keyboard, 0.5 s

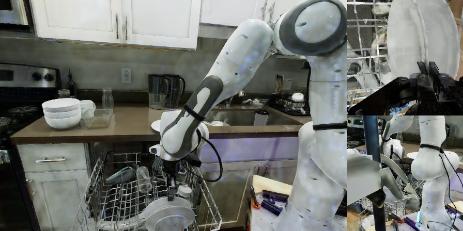R 16 522 520, 3 98 -18, 17 -18 -97, 5. Camera 390, 2 33 94, 100 -6 0

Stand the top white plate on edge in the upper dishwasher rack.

> z16
